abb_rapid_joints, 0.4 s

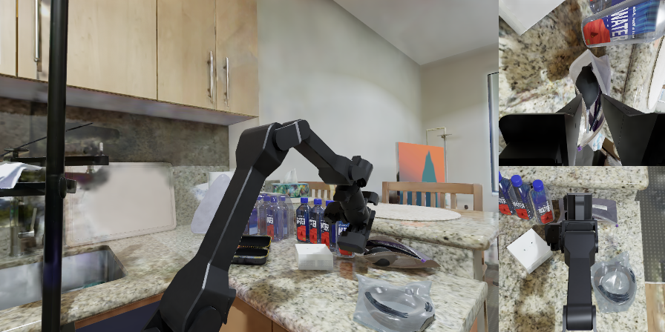R joints 3 122 95 -22 -4 -93, 564 40 106, 66 11 -75, 74 9 67, 23. Camera -113 -290 294, 63 78 2, 78 -63 -2
MoveAbsJ [2.8,121.9,95.2,-21.7,-4.5,-93.1], vmax, fine, tool0;
g_MoveTo 23.4;

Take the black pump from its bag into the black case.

MoveAbsJ [1.3,121.2,93.4,-20.2,-4.4,-95.1], vmax, fine, tool0;
g_MoveTo 23.8;
